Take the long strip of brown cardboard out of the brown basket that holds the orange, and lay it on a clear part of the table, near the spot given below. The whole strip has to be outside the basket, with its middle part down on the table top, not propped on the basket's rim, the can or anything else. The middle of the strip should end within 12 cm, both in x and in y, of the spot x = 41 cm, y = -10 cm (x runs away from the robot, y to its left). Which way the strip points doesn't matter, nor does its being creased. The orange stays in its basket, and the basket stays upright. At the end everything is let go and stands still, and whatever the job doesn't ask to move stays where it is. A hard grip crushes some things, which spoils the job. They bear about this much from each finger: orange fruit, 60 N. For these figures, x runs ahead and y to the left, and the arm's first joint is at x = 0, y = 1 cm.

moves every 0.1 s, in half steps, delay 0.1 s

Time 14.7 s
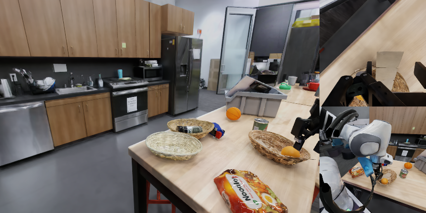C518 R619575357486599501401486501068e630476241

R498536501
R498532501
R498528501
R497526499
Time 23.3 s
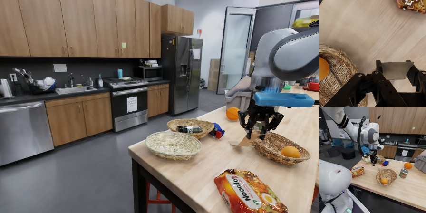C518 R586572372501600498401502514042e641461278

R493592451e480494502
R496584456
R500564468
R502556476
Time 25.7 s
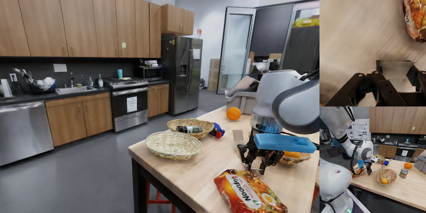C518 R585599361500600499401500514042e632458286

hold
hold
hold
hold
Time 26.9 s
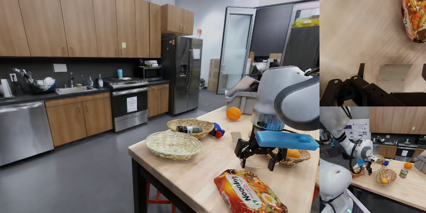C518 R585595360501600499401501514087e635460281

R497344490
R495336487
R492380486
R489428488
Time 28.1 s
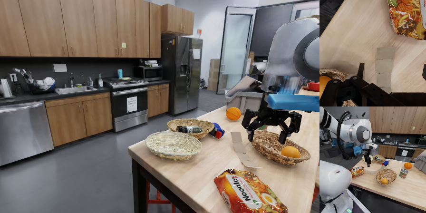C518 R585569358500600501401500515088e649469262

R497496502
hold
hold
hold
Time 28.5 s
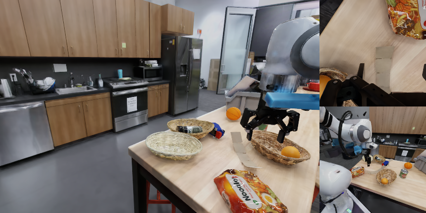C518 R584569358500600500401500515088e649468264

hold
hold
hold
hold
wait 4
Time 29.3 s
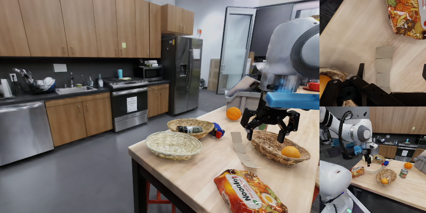C518 R584569358500600500401500515088e649468264

hold
hold
hold
hold
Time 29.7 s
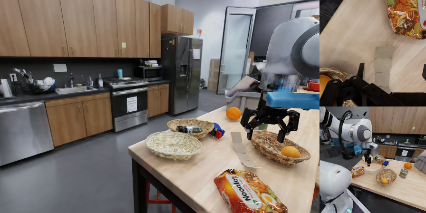C518 R584568358500600500401500515088e649468263

done
